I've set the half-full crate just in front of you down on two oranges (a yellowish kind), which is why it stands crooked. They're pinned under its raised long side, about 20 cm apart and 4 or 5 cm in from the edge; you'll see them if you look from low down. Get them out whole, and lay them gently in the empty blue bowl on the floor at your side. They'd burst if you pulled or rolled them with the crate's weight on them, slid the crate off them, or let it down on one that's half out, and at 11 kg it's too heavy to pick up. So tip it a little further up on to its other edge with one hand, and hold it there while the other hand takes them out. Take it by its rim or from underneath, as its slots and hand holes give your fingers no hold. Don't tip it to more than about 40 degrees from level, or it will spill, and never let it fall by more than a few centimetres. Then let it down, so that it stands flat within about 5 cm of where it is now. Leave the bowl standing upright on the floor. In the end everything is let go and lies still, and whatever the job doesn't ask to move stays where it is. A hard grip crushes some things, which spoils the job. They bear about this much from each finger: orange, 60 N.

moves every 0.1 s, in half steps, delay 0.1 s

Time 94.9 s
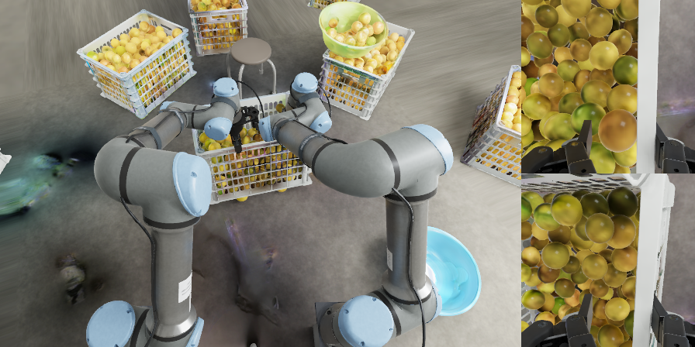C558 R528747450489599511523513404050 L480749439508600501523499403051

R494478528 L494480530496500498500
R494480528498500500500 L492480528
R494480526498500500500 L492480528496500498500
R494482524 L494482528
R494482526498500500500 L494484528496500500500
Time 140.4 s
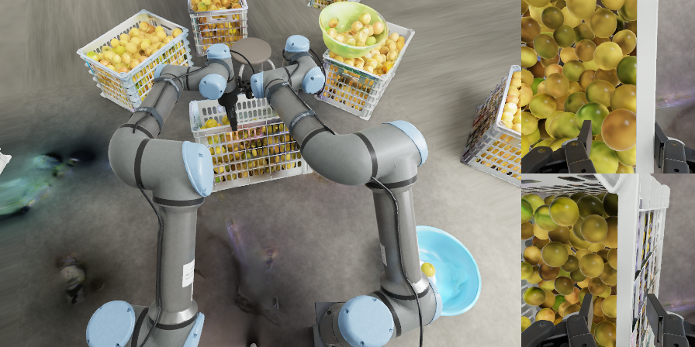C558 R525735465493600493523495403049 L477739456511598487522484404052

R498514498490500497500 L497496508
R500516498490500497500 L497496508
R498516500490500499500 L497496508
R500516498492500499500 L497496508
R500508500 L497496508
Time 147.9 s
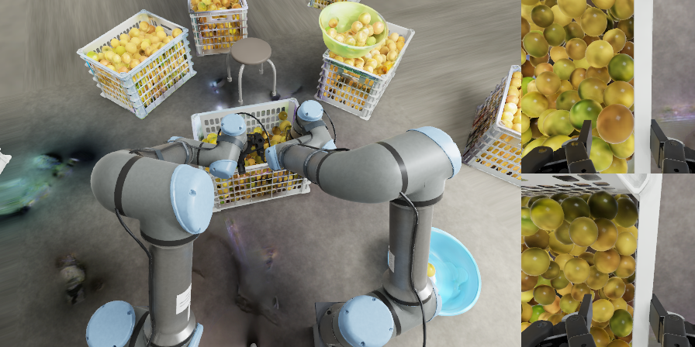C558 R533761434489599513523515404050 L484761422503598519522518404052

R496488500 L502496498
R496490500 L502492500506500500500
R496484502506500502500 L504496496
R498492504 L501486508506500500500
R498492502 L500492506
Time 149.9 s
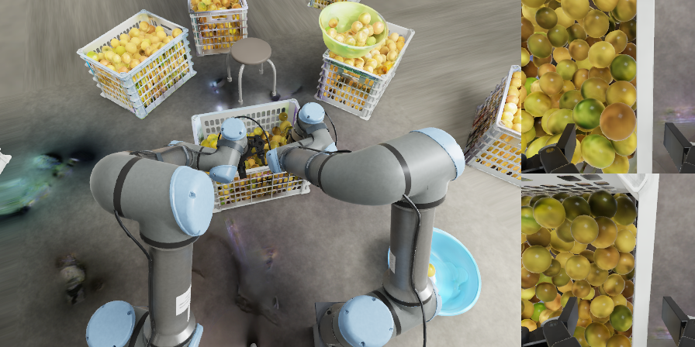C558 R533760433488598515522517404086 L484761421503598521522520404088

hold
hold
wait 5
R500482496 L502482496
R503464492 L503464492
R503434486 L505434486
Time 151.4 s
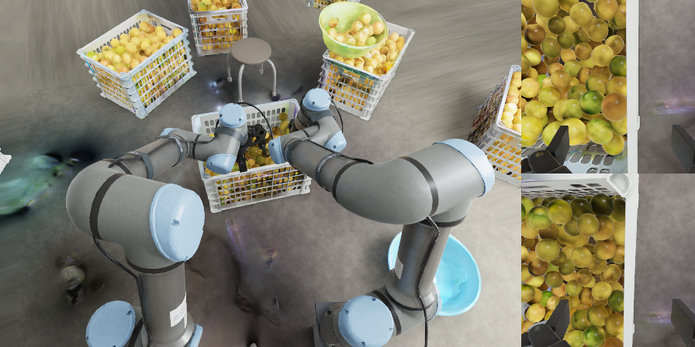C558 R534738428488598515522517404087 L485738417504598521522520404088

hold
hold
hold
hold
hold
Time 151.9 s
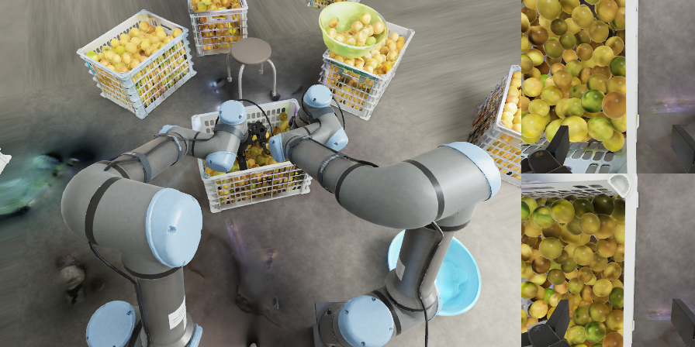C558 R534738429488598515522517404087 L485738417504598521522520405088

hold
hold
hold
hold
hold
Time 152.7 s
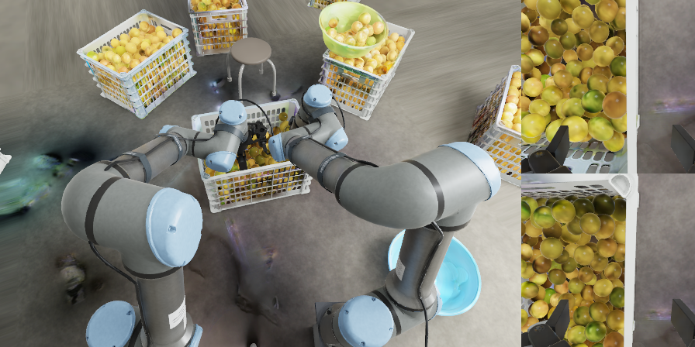C558 R534738429488598515522517404087 L485738417504598521522520405088

done
